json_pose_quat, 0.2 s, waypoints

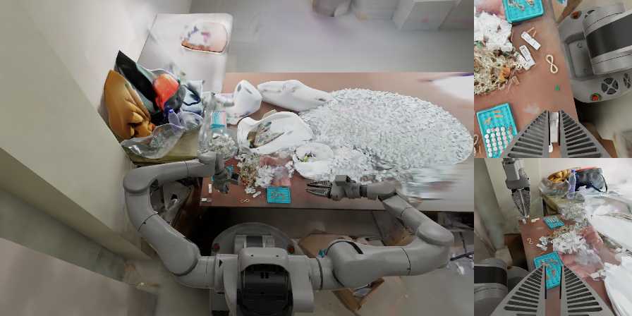R 460 -273 173, 32 81 -49, 93 -37 0, 23. L 474 153 108, 7 -10 -99, -97 23 -9, 15. Camera -131 50 1296, 57 3 -82, 2 -100 -3
{"right": {"position": [0.460, -0.273, 0.173], "rotation": [0.284, -0.715, -0.486, -0.416], "gripper": 0.023}, "left": {"position": [0.474, 0.153, 0.108], "rotation": [0.005, 0.616, -0.785, 0.059], "gripper": 0.015}}

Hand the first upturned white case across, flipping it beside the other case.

{"right": {"gripper": 0.025}, "left": {"position": [0.473, 0.163, 0.094], "rotation": [-0.065, 0.607, -0.792, -0.002], "gripper": 0.013}}
